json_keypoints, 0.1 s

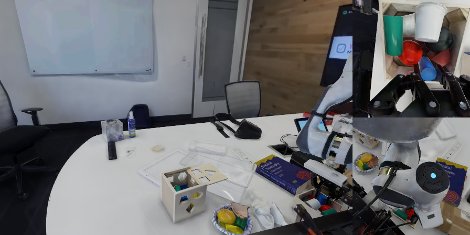R 328 -196 57, 0 0 -100, 99 17 0, 39. Camera -147 609 661, 90 -28 -35, -29 -96 3
{"arm": {"points": [328.8, -196.6, 177.2, 299.2, -201.3, 57.2, 357.7, -191.1, 57.1]}}

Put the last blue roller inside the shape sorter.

{"arm": {"points": [329.7, -196.3, 180.2, 300.5, -201.0, 60.2, 358.5, -190.9, 60.1]}}
